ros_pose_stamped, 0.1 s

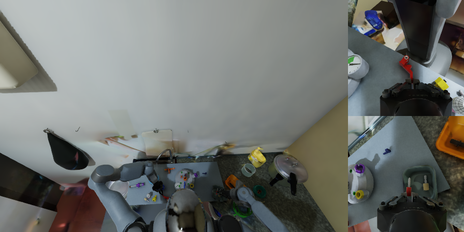R 243 -320 115, 28 32 -90, -40 -82 -41, 12. L 274 126 51, -43 -33 -84, -53 85 -6, 6. Camera -41 38 1313, 70 -3 -72, -5 -100 -1
right_pose: {position: {x: 0.2435, y: -0.3201, z: 0.1149}, orientation: {x: -0.947, y: 0.234, z: -0.102, w: 0.193}}
right_gripper: {position: 0.0121}
left_pose: {position: {x: 0.2738, y: 0.1265, z: 0.0514}, orientation: {x: 0.255, y: -0.924, z: 0.107, w: 0.262}}
left_gripper: {position: 0.0058}

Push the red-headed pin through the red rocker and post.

right_pose: {position: {x: 0.2434, y: -0.3202, z: 0.1148}, orientation: {x: -0.947, y: 0.234, z: -0.103, w: 0.194}}
right_gripper: {position: 0.0000}
left_pose: {position: {x: 0.2786, y: 0.1392, z: 0.0865}, orientation: {x: 0.286, y: -0.921, z: 0.101, w: 0.244}}
left_gripper: {position: 0.0000}
